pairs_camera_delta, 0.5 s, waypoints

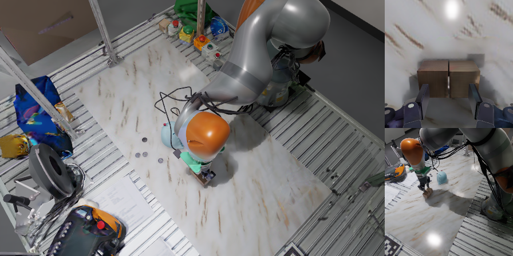R 31 181 1079, -2 45 89, -67 -67 33, 55. Camera 1121, 2 -45 -89

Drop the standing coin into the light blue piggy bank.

position x=+0 y=+1 z=+1 rotation rx=-0.1 ry=+0.0 rz=+0.1 grip=-55
